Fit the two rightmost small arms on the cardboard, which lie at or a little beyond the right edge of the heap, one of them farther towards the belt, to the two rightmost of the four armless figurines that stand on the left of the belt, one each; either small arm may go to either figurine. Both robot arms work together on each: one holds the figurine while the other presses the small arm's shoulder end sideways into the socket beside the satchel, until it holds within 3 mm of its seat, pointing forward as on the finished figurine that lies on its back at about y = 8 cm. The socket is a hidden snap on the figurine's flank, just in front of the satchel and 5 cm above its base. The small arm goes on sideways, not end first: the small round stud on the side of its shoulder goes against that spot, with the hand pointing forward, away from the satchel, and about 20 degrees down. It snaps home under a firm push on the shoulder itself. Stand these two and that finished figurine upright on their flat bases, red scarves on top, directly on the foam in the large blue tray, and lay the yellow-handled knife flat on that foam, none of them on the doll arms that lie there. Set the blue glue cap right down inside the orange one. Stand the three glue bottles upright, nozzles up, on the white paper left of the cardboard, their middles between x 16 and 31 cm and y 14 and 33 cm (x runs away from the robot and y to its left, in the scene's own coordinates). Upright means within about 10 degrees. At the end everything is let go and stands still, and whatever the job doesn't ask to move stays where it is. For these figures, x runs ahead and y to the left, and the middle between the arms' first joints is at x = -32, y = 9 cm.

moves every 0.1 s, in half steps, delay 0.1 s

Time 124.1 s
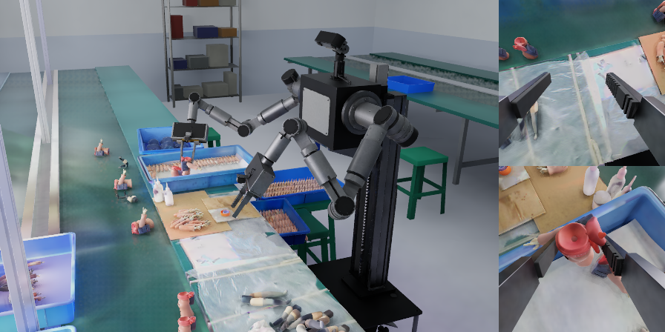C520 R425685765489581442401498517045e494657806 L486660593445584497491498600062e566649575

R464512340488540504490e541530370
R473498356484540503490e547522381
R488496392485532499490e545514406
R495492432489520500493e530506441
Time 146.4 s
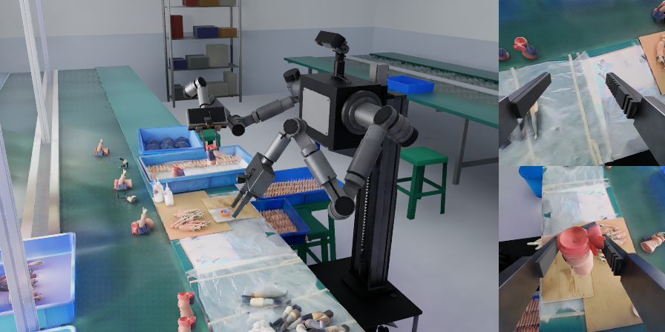C520 R458653717518573433403501476044e485648789 L486660593445584497491498600062e566649575

R424566634e500500587
R433566644e504498589
R444562648e507494587
R458556644498502499490e511492583
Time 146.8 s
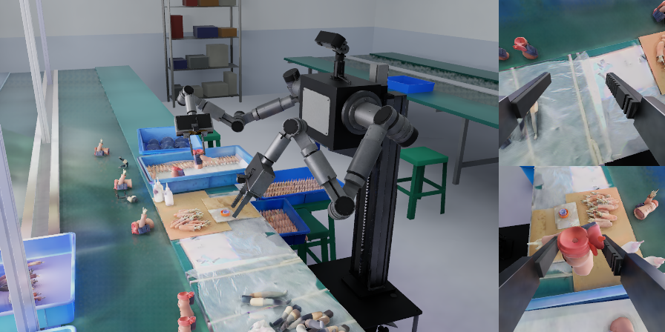C520 R443667745518573434403502476044e486648806 L486660593445584497491498600062e566649575

R470548636e515490576
R482538621496502501490e514490567
R489528600495504502490e516492555
R494522575e513494541
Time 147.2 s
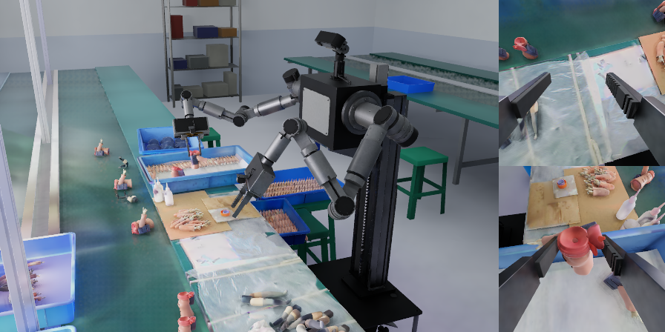C520 R437677772517571432403501477044e488646821 L486660593445584497491498600062e566649575

R499512544e506494524
R500502517e503498510
hold
hold
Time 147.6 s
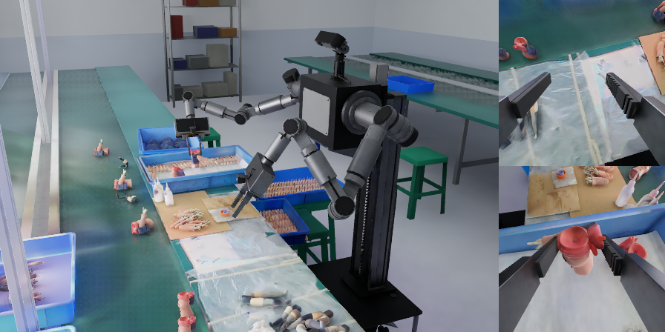C520 R436679781516571431402501479044e490646826 L486660593445584497491498600062e566649575

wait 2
R500504500
R500508500
R499516502497500501490
R499522502
R499526502
R500524500
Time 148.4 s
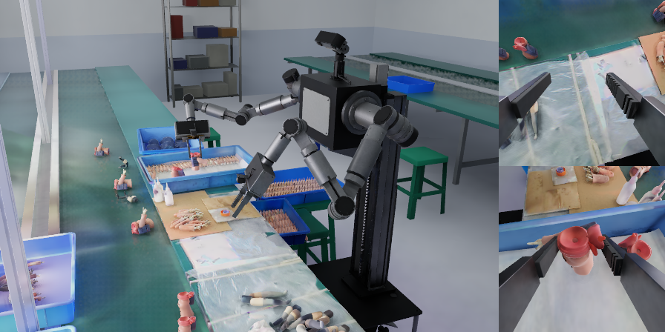C520 R436683781515570431402500478044e491647827 L486660593445584497491498600062e566649575

R500524500
R499526502
R499526502
R499524502
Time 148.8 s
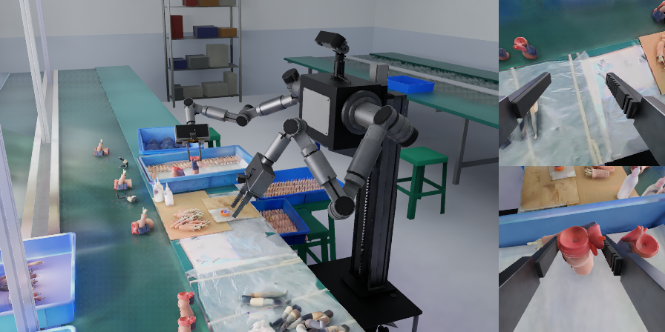C520 R436687781515570430402499478044e492648827 L486660593445584497491498600062e566649575

R499524502499502502490
R499524502
R502524501
R500520500
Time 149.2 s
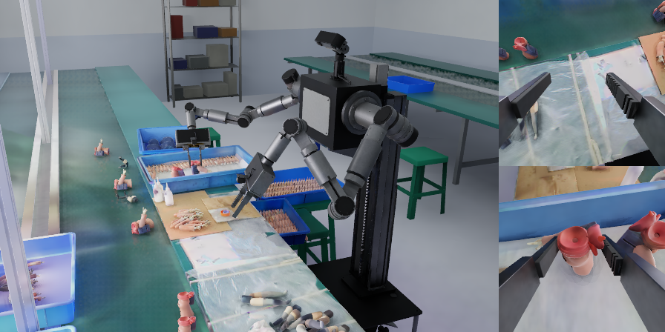C520 R436693782514570430402499479044e493650827 L486660593445584497491498600062e566649575

R500514500
R500506500
R500502500498500499518
R500502500498500499518
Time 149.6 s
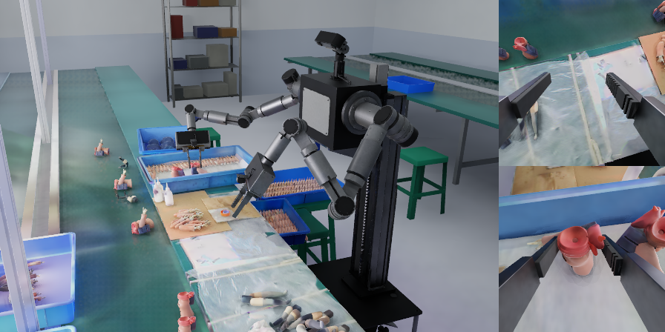C520 R436695782514570430402499479045e493650827 L486660593445584497491498600062e566649575

R500500500500500500515
hold
hold
hold
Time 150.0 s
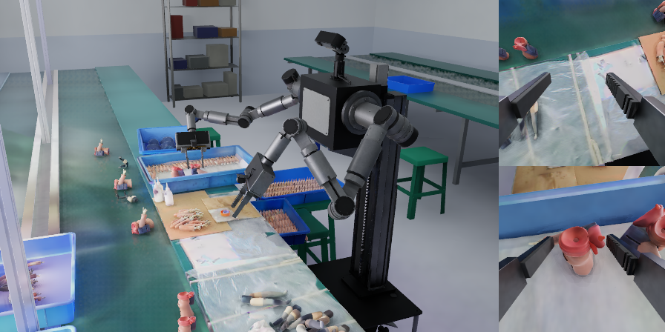C520 R436695782514570430402499479061e493650827 L486660593445584497491498600062e566649575

hold
R497488514
R494474528
R487448512500508500495
R479430493500518500495
R476426455502528501487
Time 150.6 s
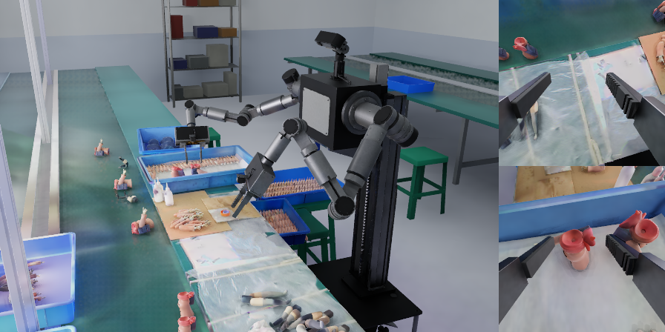C520 R433688784511570429401499484059e492648828 L486660593445584497491498600062e566649575

R476428425502534501488
R478430413502534501483
R477432415502534501487
R483448436502526501489
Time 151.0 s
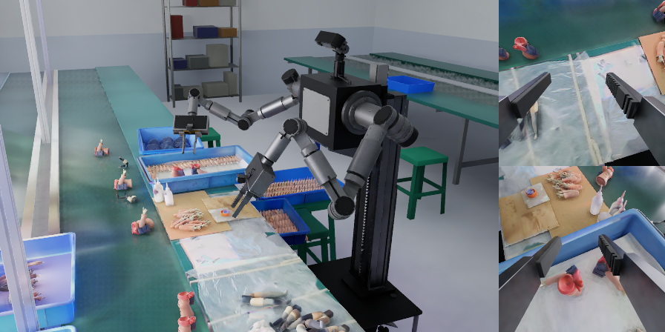C520 R429672770494571430400500509041e493652823 L486660593445584497491498600062e566649575

R488464457500518500493
R495482479500508500500
R500496494
hold
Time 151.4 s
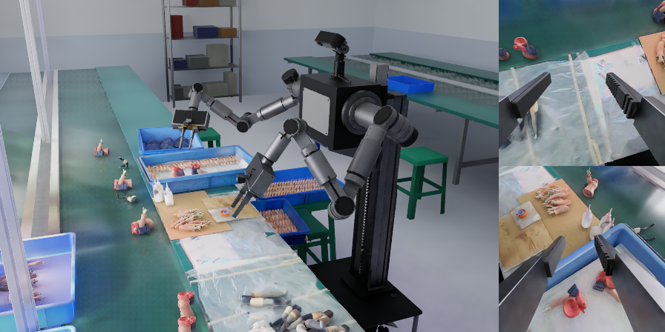C520 R427665762486571431402500520034e492653817 L486660593445584497491498600062e566649575

hold
R494506494500504500500e503502499
R479522471504512499500e503506497
R465542443508522496500e505510493
R461554420507528498500e506514489
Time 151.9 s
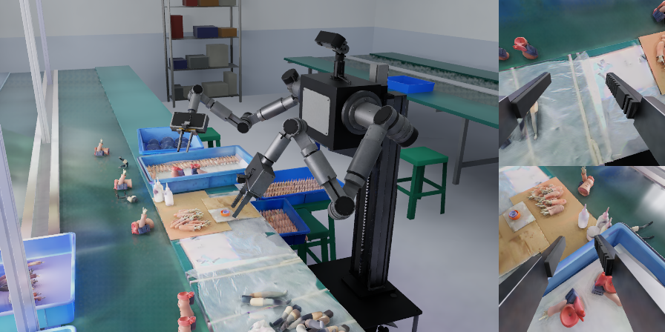C520 R424669758482573434404500527034e493654817 L486660593445584497491498600062e566649575

R464560404504528499500e509516488
R477562400502524501500e509514488
R488556404499520504500e508514490
R499542421497516503500e508512495
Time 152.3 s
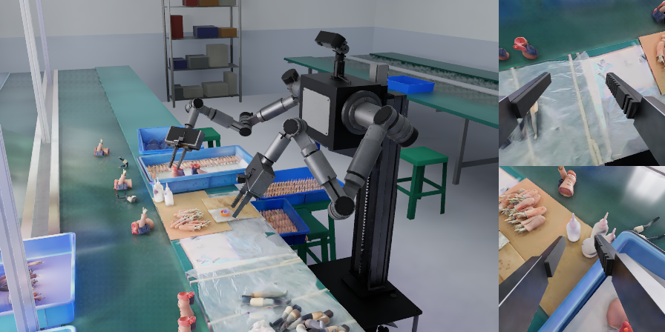C520 R417681739470575441411500545034e494657815 L486660593445584497491498600062e566649575

R504526453497508501500e505506498
R502510482e503502499
R501502496
hold
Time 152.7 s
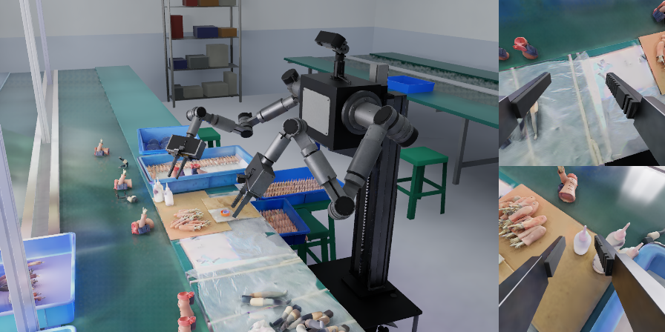C520 R418686729466574441413500550034e495658813 L486660593445584497491498600062e566649575

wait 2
R497504497
R495506496
R493510491
R491516488
